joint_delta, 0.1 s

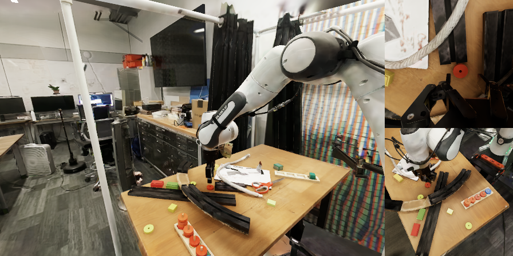R joints -21 31 9 -110 -8 141 -36, 614 -136 59, -1 -2 -100, -49 87 -1, 52. Camera 134 463 518, 69 -68 -24, -71 -71 -3

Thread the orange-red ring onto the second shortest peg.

R489504510506508499473499
